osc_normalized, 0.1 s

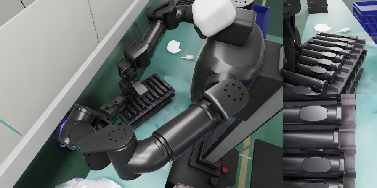R 379 89 148, 0 0 -100, 47 88 0, 29. L 365 167 241, -14 -88 -46, 7 45 -89, 40. Camera 94 573 1024, 23 -51 -83, -92 -39 -1

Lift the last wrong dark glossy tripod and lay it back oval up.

[-0.003, 0.004, 0.002, 0.000, 0.000, 0.000, 0.42, 0.000, 0.000, 0.000, 0.000, 0.000, 0.000, 0.12]
